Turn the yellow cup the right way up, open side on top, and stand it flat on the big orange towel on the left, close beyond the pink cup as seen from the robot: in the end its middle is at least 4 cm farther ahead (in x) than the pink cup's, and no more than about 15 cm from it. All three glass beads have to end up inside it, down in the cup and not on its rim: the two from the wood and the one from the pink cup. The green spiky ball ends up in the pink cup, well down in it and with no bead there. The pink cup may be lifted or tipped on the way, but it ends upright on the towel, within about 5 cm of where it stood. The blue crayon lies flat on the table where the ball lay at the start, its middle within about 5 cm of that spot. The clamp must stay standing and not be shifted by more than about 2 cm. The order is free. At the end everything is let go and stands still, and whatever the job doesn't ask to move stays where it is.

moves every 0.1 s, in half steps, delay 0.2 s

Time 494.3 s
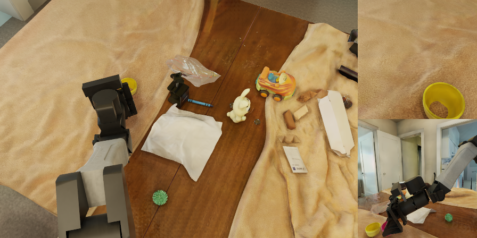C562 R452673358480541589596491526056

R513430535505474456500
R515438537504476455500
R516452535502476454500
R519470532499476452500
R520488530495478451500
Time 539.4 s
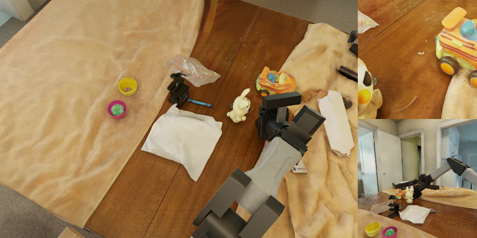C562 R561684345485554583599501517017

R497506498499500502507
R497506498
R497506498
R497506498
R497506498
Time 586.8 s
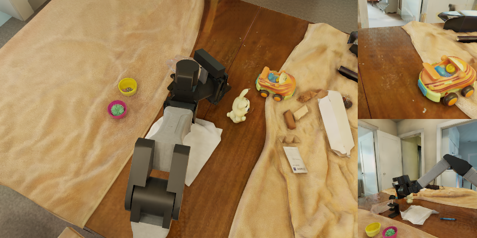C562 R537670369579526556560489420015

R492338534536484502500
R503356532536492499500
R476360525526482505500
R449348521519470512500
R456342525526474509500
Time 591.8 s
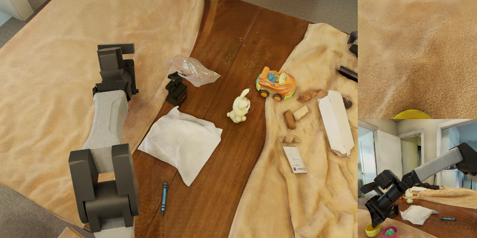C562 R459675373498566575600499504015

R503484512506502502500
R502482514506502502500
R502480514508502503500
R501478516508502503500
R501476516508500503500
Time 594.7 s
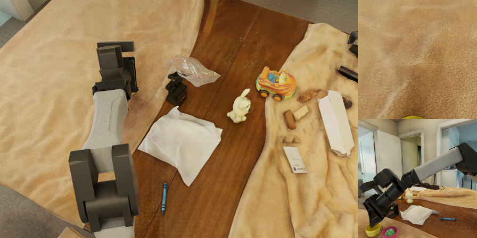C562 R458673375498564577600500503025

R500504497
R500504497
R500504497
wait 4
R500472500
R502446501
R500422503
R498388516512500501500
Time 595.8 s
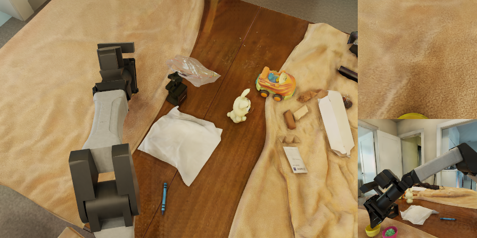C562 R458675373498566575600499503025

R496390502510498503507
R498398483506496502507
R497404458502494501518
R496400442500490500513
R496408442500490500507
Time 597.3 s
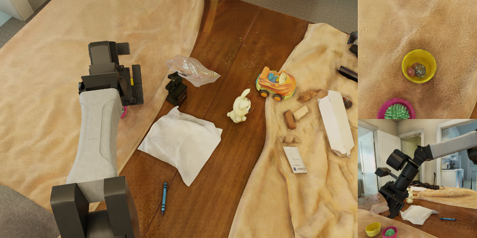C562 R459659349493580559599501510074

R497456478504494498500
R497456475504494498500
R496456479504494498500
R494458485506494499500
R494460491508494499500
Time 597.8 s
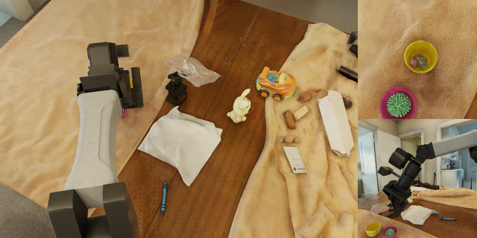C562 R459658345493582557599501511074

R495462494508494499500
R494460495508494499500
R494458498508496499500
R496462499507496500500
R498474499
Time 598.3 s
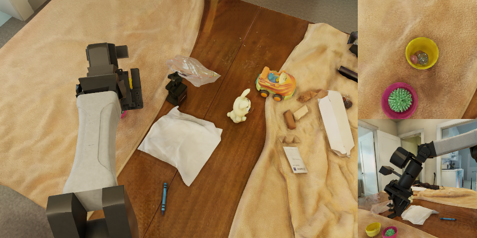C562 R459657344492582556599501513074

R500486503
R500496503
R502496504
R502496504
R501496506
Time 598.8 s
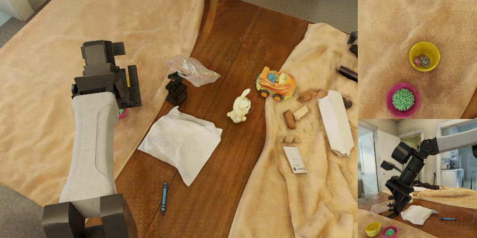C562 R459653343491581558599501515074

R501496506
R502498504
hold
hold
hold
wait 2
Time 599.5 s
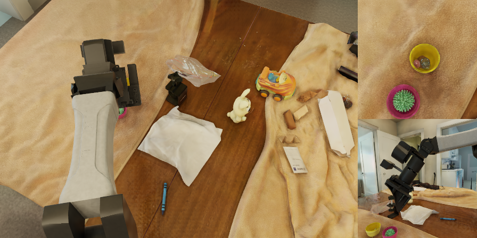C562 R458653344491581559599501515074

hold
hold
hold
hold
hold
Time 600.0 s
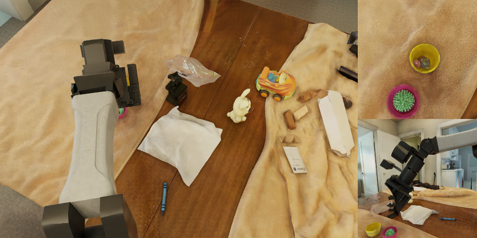C562 R458653344491581559599501515074

hold
hold
hold
hold
hold
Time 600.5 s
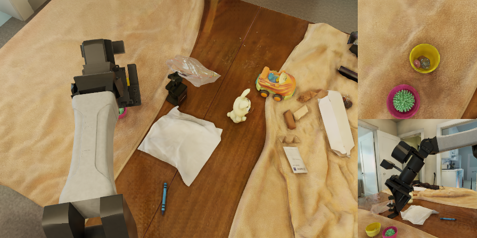C562 R458653344491581559599501515074

done
